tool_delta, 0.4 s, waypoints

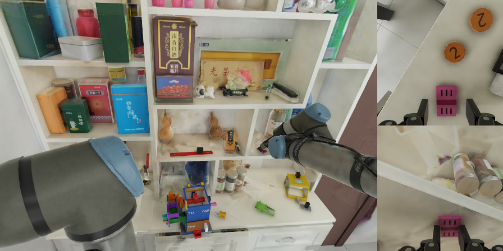R 365 547 767, -31 84 44, -82 0 -57, 25. L -315 792 570, 10 99 8, -62 0 78, 48. Camera 817, 2 50 87, 100 -3 0

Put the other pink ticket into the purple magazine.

R500500500500500500475 L499500511500500500501
